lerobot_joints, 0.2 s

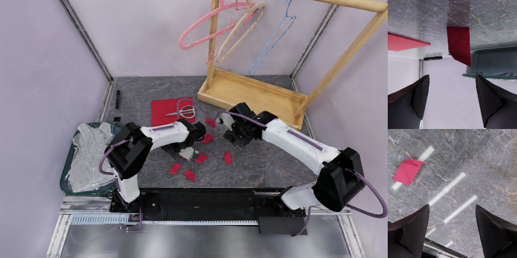R joints 34 86 64 -49 9 -20, 266 -160 121, 35 8 -93, 76 -60 23, 64. L joints -45 108 67 -61 -36 70, 286 200 83, 29 52 -80, -88 48 -1, 63. Camera -99 27 857, 49 4 -87, 3 -100 -3
{"right_j1.pos": 34.4, "right_j2.pos": 86.0, "right_j3.pos": 64.1, "right_j4.pos": -48.7, "right_j5.pos": 8.5, "right_j6.pos": -19.6, "right_grip.pos": 75, "left_j1.pos": -44.5, "left_j2.pos": 107.6, "left_j3.pos": 67.2, "left_j4.pos": -60.6, "left_j5.pos": -35.7, "left_j6.pos": 70.0, "left_grip.pos": 75}

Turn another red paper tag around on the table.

{"right_j1.pos": 38.2, "right_j2.pos": 89.9, "right_j3.pos": 65.0, "right_j4.pos": -49.2, "right_j5.pos": 8.4, "right_j6.pos": 2.1, "right_grip.pos": 76, "left_j1.pos": -40.9, "left_j2.pos": 100.9, "left_j3.pos": 70.4, "left_j4.pos": -64.9, "left_j5.pos": -27.2, "left_j6.pos": 57.3, "left_grip.pos": 76}
